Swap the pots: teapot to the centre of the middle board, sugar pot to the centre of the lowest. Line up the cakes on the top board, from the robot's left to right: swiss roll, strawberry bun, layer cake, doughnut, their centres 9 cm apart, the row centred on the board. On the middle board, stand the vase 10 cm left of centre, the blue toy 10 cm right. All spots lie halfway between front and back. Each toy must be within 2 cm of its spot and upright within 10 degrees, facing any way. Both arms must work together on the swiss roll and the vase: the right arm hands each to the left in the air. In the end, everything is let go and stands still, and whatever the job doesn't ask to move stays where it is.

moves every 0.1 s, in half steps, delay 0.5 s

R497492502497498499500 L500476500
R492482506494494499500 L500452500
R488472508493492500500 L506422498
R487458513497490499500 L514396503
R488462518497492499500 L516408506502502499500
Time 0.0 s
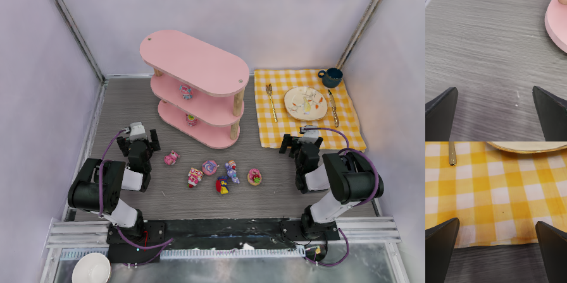C560 R583732385513528595599499486087 L423724387471522593596506529088

R489474512493492497500 L539436493497504499500
R491478511491492497500 L555464482492504498500
R491470511492492496500 L574472474492506498500
R493468512498494497500 L553470481
R493466512498494497500 L548464482501498497500
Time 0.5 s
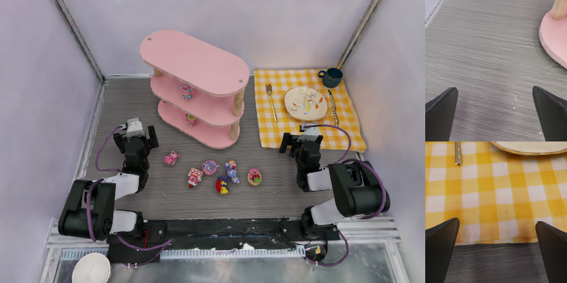C560 R581728385510531595600499490087 L424711386472518594596504527088

R492468510495492496500 L550468478502496496500
R491460511495492496500 L570468472502500496500
R493458514499492496500 L556466479504500495500
R493458512498492497500 L549466479506496494500
R492464510495492496500 L549468477506494494500
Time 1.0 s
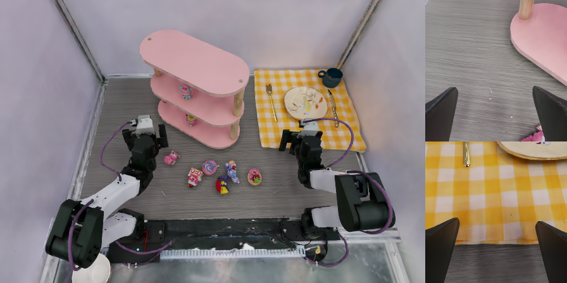C560 R579726385507536593600499494087 L436707382480523595598506520088

R491458508495492496500 L566470470506498494500
R495458511499494496500 L556470476507498496500
R496460508499494496500 L550474478506496494500
R494464506498494497500 L551480475504494495500
R493460507498492497500 L568480469504498495500
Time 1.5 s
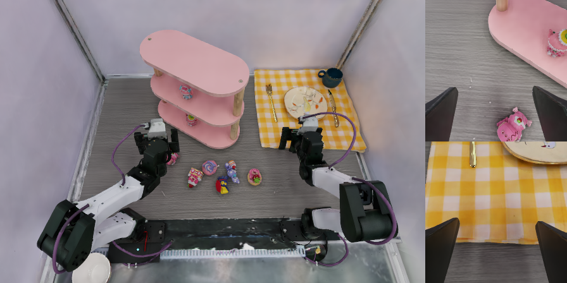C560 R578723385503541591600498498087 L449706376485525596599506514088

R495458511501494497500 L554480476505498497500
R498464511503494498500 L550480474507496496500
R499472510505496497500 L551480473507494496500
R501474509505498497500 L569480463506498494500
R502472511508498497500 L554480473506498494500
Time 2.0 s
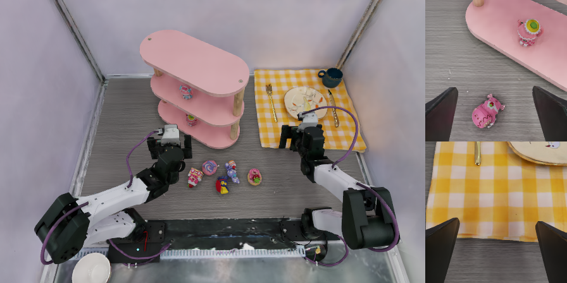C560 R577720385500545589600498501087 L464705370493525597600505506088

R502470513508500497500 L547482473506496494500
R502470513509500499500 L548486470507496496500
R503474512506500498500 L568486461507500496500
R502486506 L556484469505498497500
R501496502 L550486471507496496500
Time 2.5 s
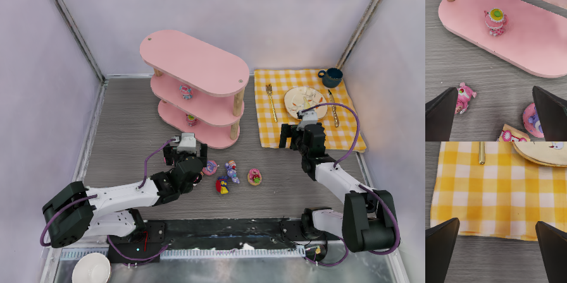C560 R576719385499547588600498503087 L477705363500525597600504499088

L552486470507496496500
R501506497 L564492459508500497500
L551490468508498497500
L549492469508498497500
L549492469508496497500
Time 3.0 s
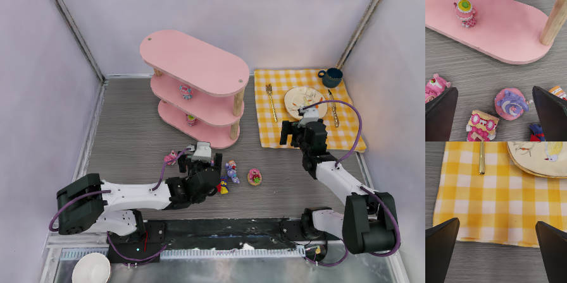C560 R576715387499543590600497503087 L488706356505525597600503494088

L565496461509500496500
L553494467508498497500
L549498469508498497500
L551500473507496496500
L566504465508500494500
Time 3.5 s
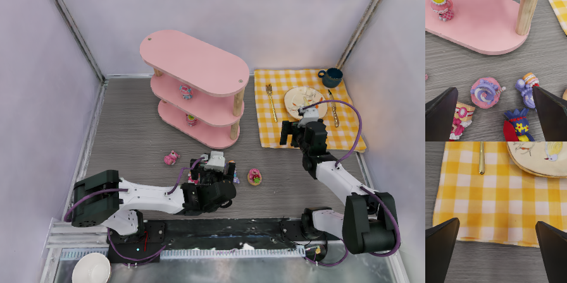C560 R576715387499544590600497503087 L500708349510524597599502489088

L550504471508498497500
L549508472508498497500
L554506476509498496500
L563510472509498496500
L553508474509498496500
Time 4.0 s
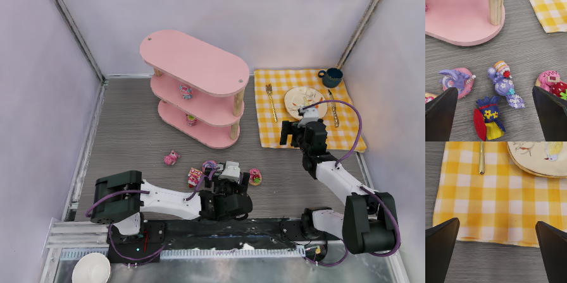C560 R576715387499544590600497503087 L513712342516524596599501484088

L546506479508496494500
L535502488508494494500
L533500492509494496500
L526502492509496499500
L520500491509496499500
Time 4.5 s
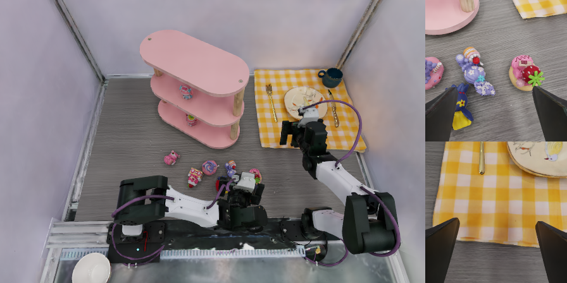C560 R576715387499544590600497503087 L525719335520524595598502479088

L520494494508496497500
L523490494508494494500
L521488495508494494500
L520490494508496494500
L514492493509496499500
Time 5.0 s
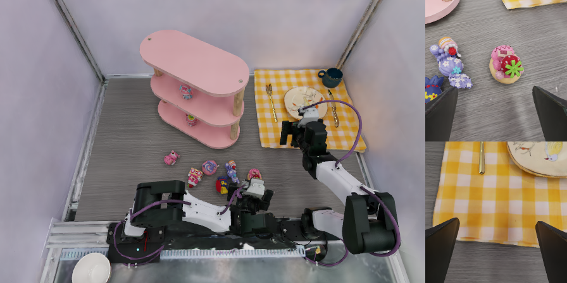C560 R576715387499544590600497503087 L530723333521524595598502478088

L511490495509496499500
L509486496508494497500
L506482498508494497500
L504480499509494496500
L502482499509494499500
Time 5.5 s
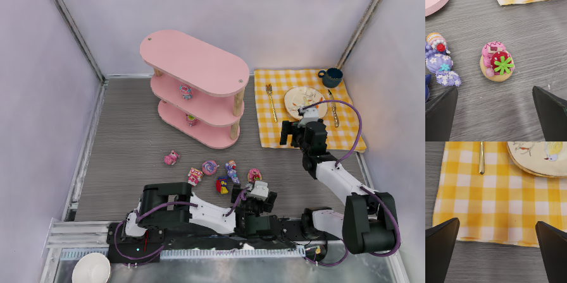C560 R576715387499544590600497503087 L534725332521525595598500478088

L500484500510496501500
L500486500507496500500
L498490501506496501500
L498494501
hold
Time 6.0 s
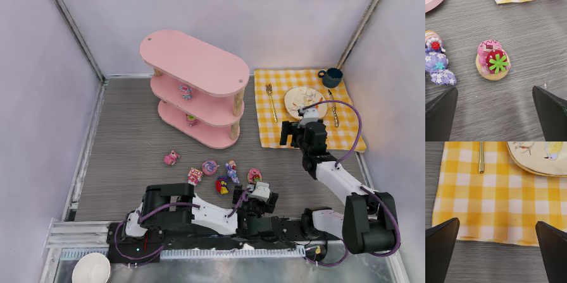C560 R576715386499544590600497503087 L535725332521524595598499478088

hold
L497504499
hold
hold
hold
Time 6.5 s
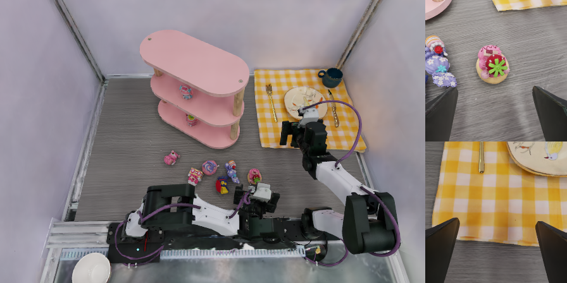C560 R576715386499544590600497503087 L535723332519520596598499480088

L507512522500496500470
L511520538500492500470
L517526551500488500478
L518520555501486497500
L517508551499488496500
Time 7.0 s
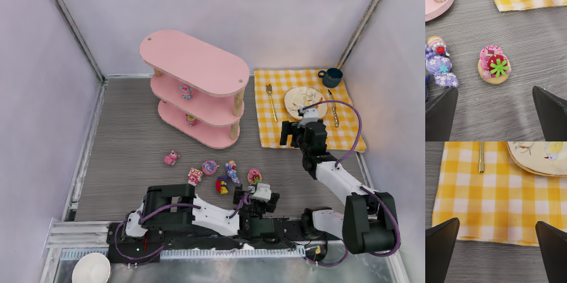C560 R576715386499544590600497503087 L535723332519520596598500480088

L512500533499492496500
L509496528499496496500
L508498526
L505500528
L504504531
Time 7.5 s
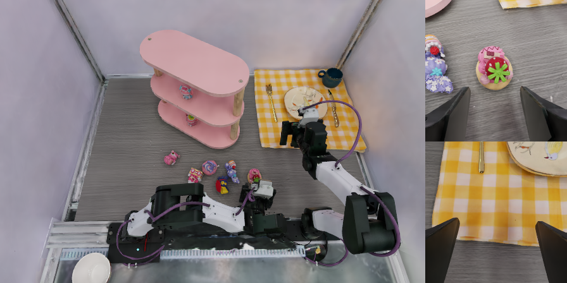C560 R576715386499544590600497503087 L537729338513521597599502486058

L504508531
L503512529
L501514523497504499500
L500514517
L498514511
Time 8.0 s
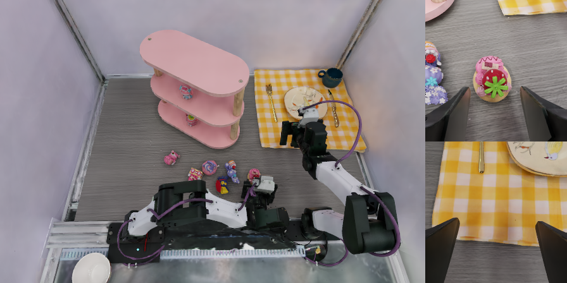C560 R576716386499544590600497503087 L538728341512520597599500488058

L500512507496504501500
L500512507496504501500
L497512507
L496510505
L498504501
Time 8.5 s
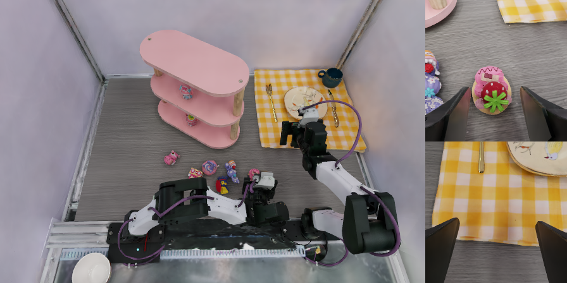C560 R576716386499544590600497503087 L539728344511518598599500489058

hold
L502498499
hold
hold
hold
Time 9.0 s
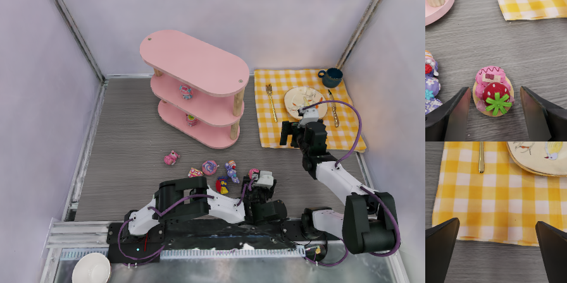C560 R576716386499544590600497503087 L538730345513520597599500487058

L499498498500500500460
L500498500500500500460
L500498500500500500460
L500498500500500500471
L500498500500500500471
L500498500500500500471
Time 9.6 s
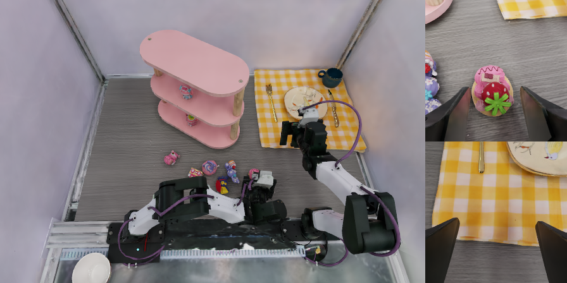C560 R576716386499544590600497503087 L538730345513520597599500487048

hold
hold
hold
hold
L496454501
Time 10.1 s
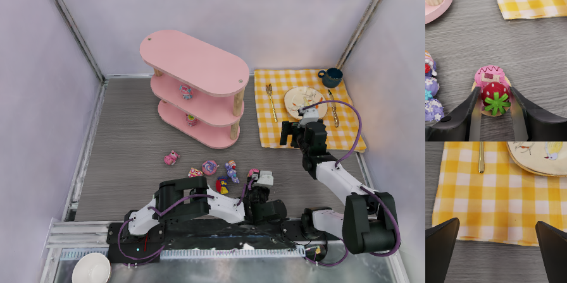C560 R576716386499544590600497503087 L538730345513521597599500487030

L489408502
L470372508498498501490
L453340517
L439334524499494496490
L428348529500494500490
L418370529498494508490
L416382525498496511490
L414384522498496511490
L414378522498498508490
L414372522497498507490
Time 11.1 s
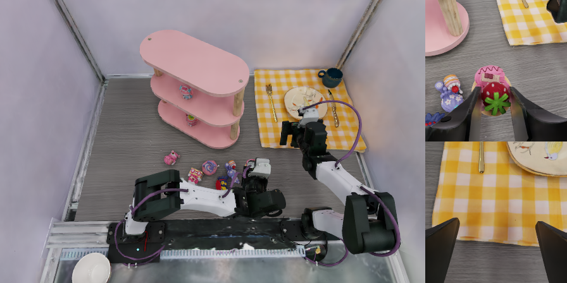C560 R576716386499544590600497503087 L531704348512521597599497489030

L415366524
L416364525499498503490
L415368524
L414372522
L413374525499500506490
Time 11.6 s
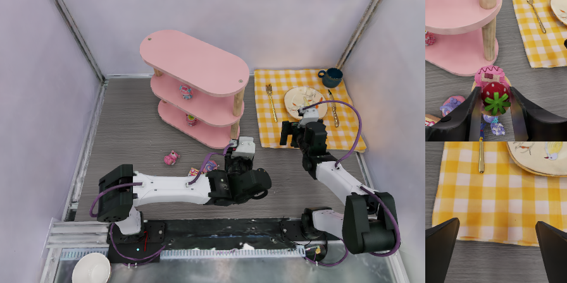C560 R576716386499544590600497503087 L515684352508522597600501492030

L414374529
L413374532499500503490
L419380540
L424384549499502503490
L436394570502504503490
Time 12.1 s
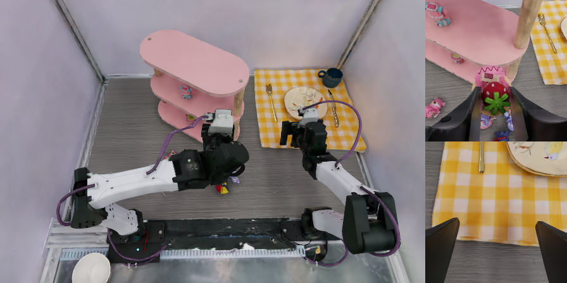C560 R576716386499544590600497503087 L499661358505522597600500495030

L448402583502506503490
L473434593502508503490
L498458593501512504490
L510474590501514504490
L514474592503514501490
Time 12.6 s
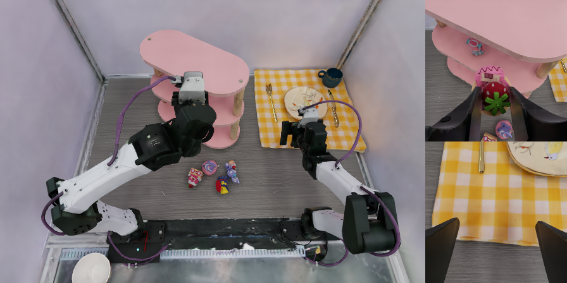C560 R576716386499544590600497503087 L481637368500521598600499500030

L512466593507512496490
L506464595509510492490
L509466595512510489490
L510470597514510488490
L512470593514510488490
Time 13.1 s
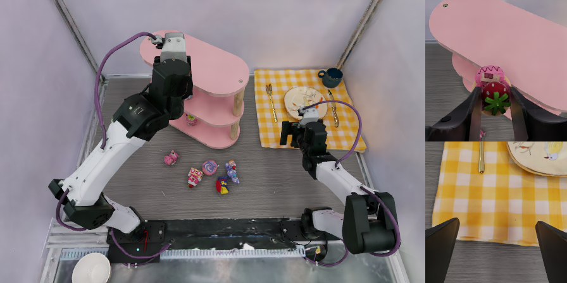C560 R576716386499544590600497503087 L474631386498523597600503502030

L515466572515510490490
L515464562517510489490
L515464550517510489490
L511460548518508488490
L509460549518506488490
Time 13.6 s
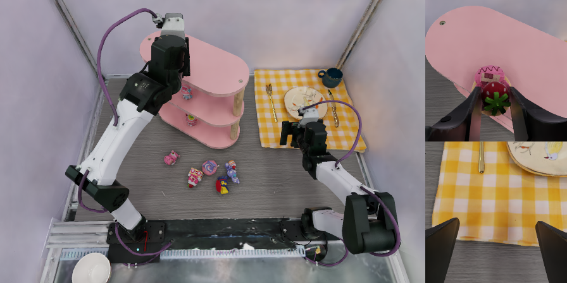C560 R576716386499544590600497503087 L471633403497526597600504502030

L510462544517506489490
L513460537517506489490
L512460533518506490490
L510458529518504490490
L508458530518504490490
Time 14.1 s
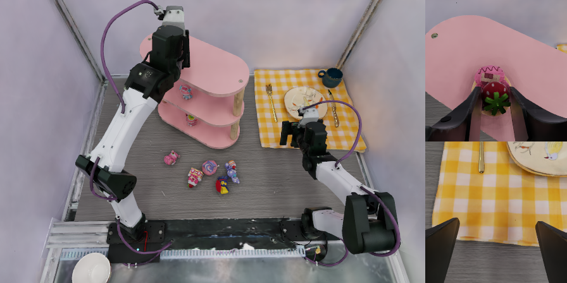C560 R576716386499544590600497503087 L471636412500526596600503500030

L507460532516504492490
L509460528516504492490
L509458520516504492490
L510456515516504492490
L509454513518504490490
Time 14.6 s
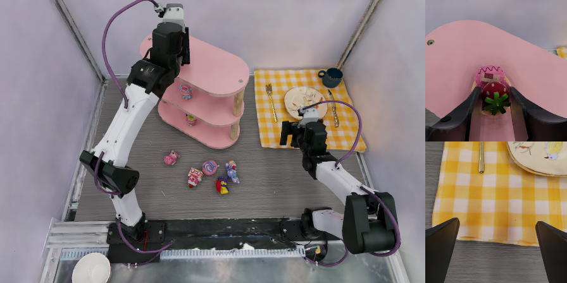C560 R576716386499544590600497503087 L471637416501526596600502499030

L509454513518504490490
L509454513518504490490
L508458512516502492490
L506466508513502494490
L504482507508500497490
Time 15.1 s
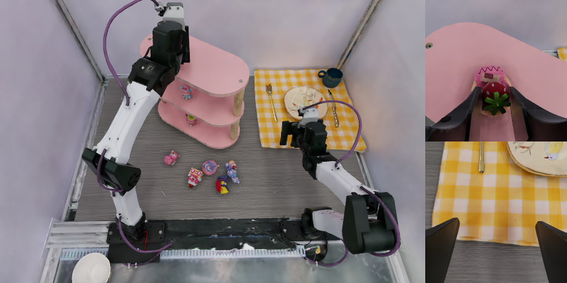C560 R576716386499544590600497503087 L471638418501527596600502499030

L502498503
L501506502
L500510500
L500510500
L500508500
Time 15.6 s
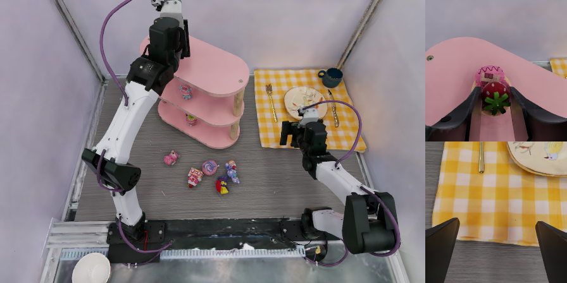C560 R576716386499544590600497503087 L472631419503518598600498497030

L499508498
L499506498
L499506498
L499506498
L499506498
L499506498
L499506498
L499506498
L499506498
L499506498
L500506500
L500504500
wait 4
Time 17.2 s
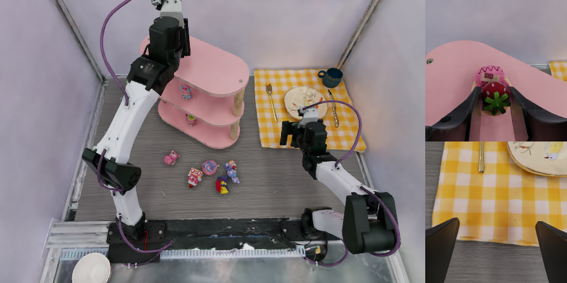C560 R576716386499544590600497503087 L472631420503518598600498497030

L499512506499496498490
L498522508501492497490
L498528511501488497490
L493522512502486496490
L491494508509488492490
L494484506512490489490
L497490502511494491490
L497494499509496492490
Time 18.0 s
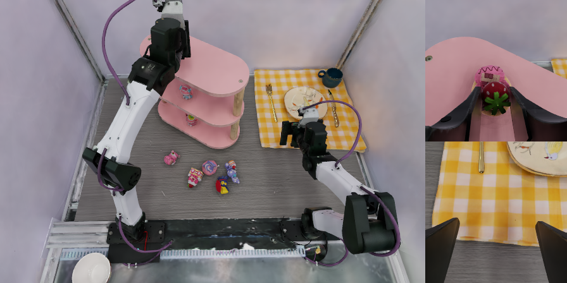C560 R576716386499544590600497503087 L472637421501523597600500499030

L498498494507496493490
L497498492504498495490
L497498492
L497498492
L497498492
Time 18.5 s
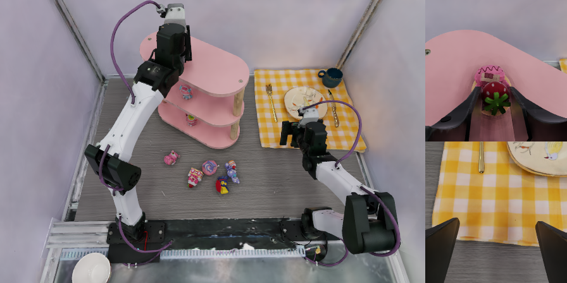C560 R576716386499544590600497503087 L472639423497520598600499503030

L497498492
L497498492
L497498492
L498500494
L498500494
L499500496
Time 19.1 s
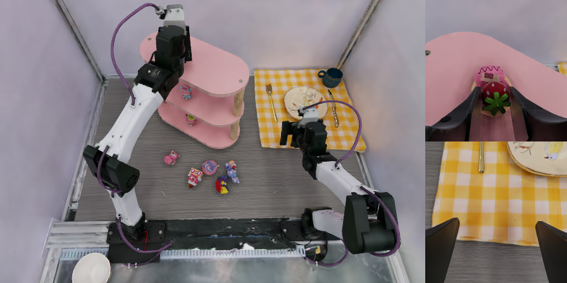C560 R576716386499544590600497503087 L472639423497519598600498503030

L499500496
hold
hold
L501500497500500500526
L501500497500500500526
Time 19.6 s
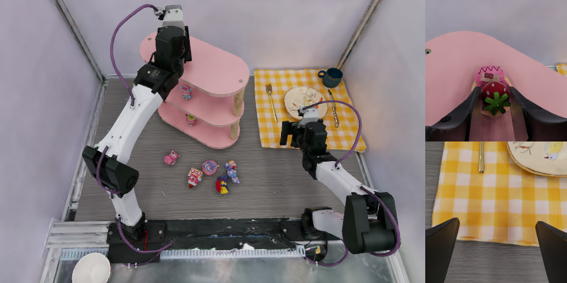C560 R576716386499544590600497503087 L471639422497518598600497504030

L502500499500500500524
L503494501
L503490501
L501488502
L501488502
L501488502
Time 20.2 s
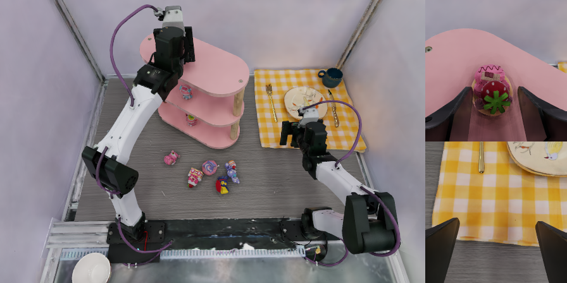C560 R576716386499544590600497503087 L471641422496520598600498504055

L501488502
L501490502
L501490502
L501490502
L501490502
L501492502
L501492502
L500494500
L500496500
L500496500
hold
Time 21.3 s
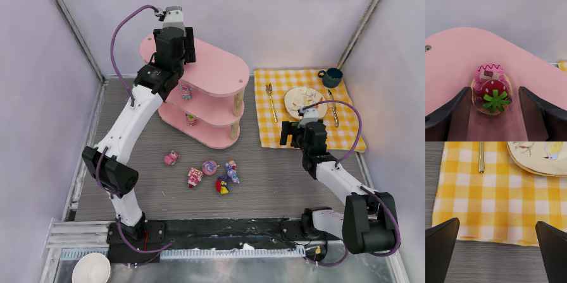C560 R576716386499544590600497503087 L471640422496520598600498504055

hold
hold
hold
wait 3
R477498494498488489490 L500494486
R452496486494476480490 L501488473
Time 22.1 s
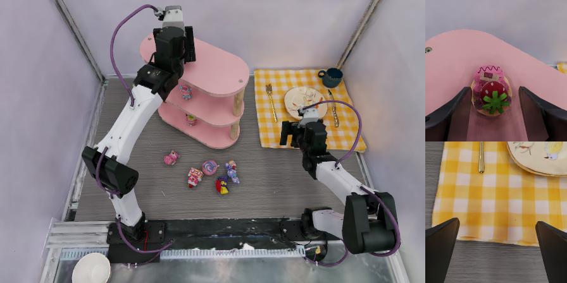C560 R576716386499544590600497503087 L471639422497519598600497504055

R433494480491464472492 L502476446
R424490474489458466500 L501468422
R450480483494470473500 L496480433
R452474486497470473500 L471506435489498505500
R453476484497470471500 L448536444484498508500
R457478486497474473500 L449560457479498512500
R450478483495470472500 L444568456476500511500
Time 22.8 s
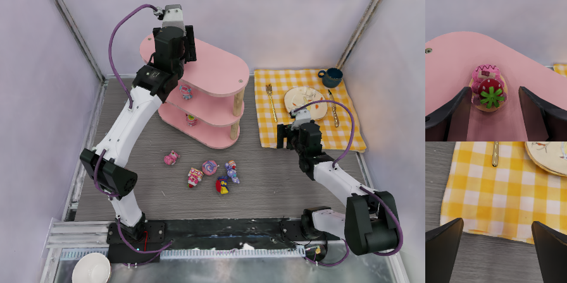C560 R568718384490549587598489517078 L473634417498516599600495502055

R452476482495470472500 L438564458478500510500
R458478485497472473500 L448568465478502510500
R453482481495470472500 L447576464478504510500
R454486478494468470500 L447580464480506509500
R458488480494472473500 L457584471478506510500
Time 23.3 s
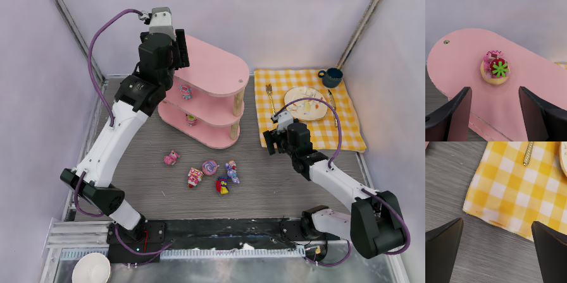C560 R559716380482554582591477535078 L466628403498514599600494503055

R454488478493470471500 L453588474478506510500
R454490478492470470500 L456590474480506509500
R459490479493472471500 L462594480478506510500
R456488477493470471500 L458598480479506512500
R456490474493468468500 L459594482482508510500
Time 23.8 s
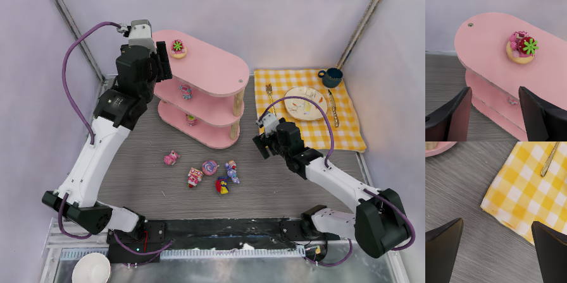C560 R549714377474559576578467553078 L454633394497519598600494504055

R460490476494472473500 L466594485482508510500
R456490474494470470500 L461594485482506510500
R459492472494468470500 L464588486484508508500
R462490475495472472500 L469586490486508507500
R458490473495468472500 L462594487483506507500
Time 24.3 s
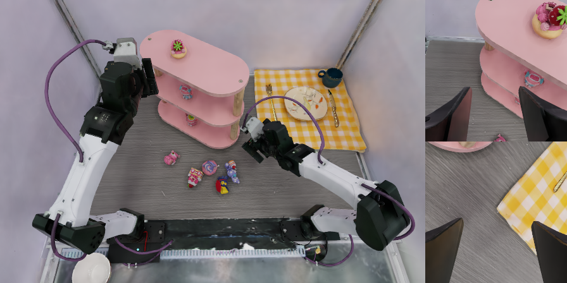C560 R538713373469567568560459568078 L443644387496525597600497504055

R457488471494468470500 L464594486486508507500
R463490474495470472500 L471588488486508507500
R457488471493466468500 L467590486486508507500
R455490465494464466500 L469586487486508507500
R444490460493458461500 L471584488486508504500
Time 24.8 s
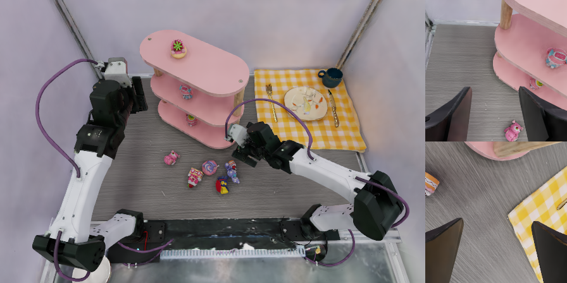C560 R530713369467572561543454578078 L435653383495529596600499505055

R439490456492454460500 L473582489486506504500
R445492458491454458500 L489562498488508503500
R448492458491454458500 L499550503489510502500
R449494457493454457500 L503540508491508504500
R451494456493452457500 L502540506489506502500
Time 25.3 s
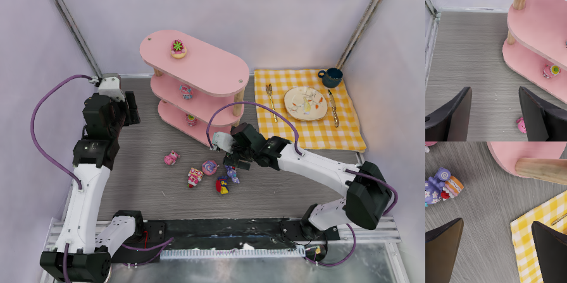C560 R519711364467579551519453586078 L427664378494533594600501506055

R453496455493452457500 L500540507489504502500
R455496455493452457500 L499542506489504502500
R457500454491450455500 L499538506489504502500
R459502453491450455500 L499530506491502501500
R462512454490450453500 L501514504
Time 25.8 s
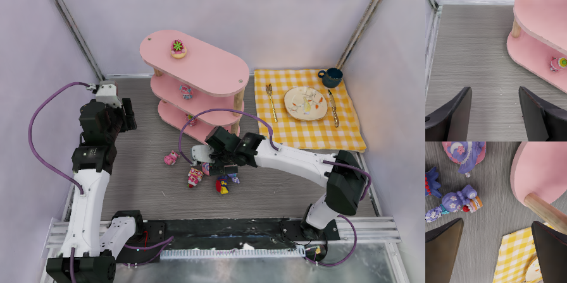C560 R504710358471587539485456588078 L426667377496533594600502504055

R467518455490450453500 L501504502
R472528459488450453500
R474534462488448453500
R480536470489450455500
R488534475488454457500
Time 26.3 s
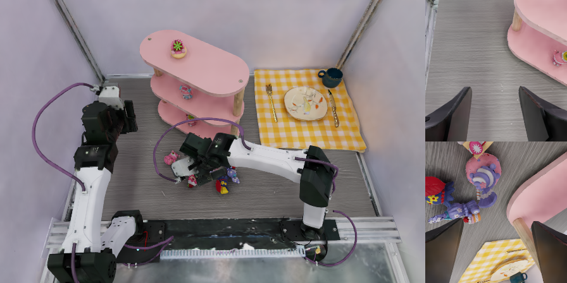C560 R490711353479593529454464581078 L426672378497538593600503502055

R496530476489460462500
R507516478490470471500
R510510479490474475500
R510508479490478478500
R505508479491478480500
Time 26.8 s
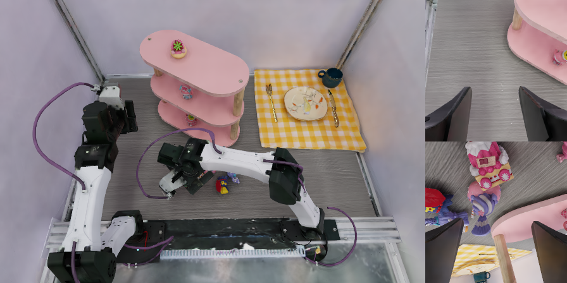C560 R480719349494597522426481565078 L426672378497538592600503502055

R505514479491480480500
R507516478490480478500
R507514478491480480500
R507510481491480480500
R513506479492484481500
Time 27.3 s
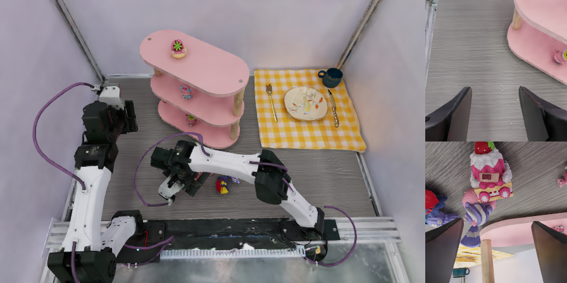C560 R477721350499598520419487557078 L426672378497538592600503502055

R514500478493488486500
R517498479494492487500
R520496479494492487500
R520496479494492487500
R520496479494492487500
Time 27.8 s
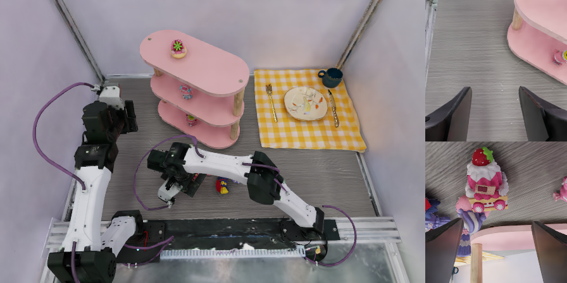C560 R475725350503598519414493551078 L426672378497538592600503502055

R518496481495494489500
R514496486494496492500
R509496492497498495500
R504496499
hold
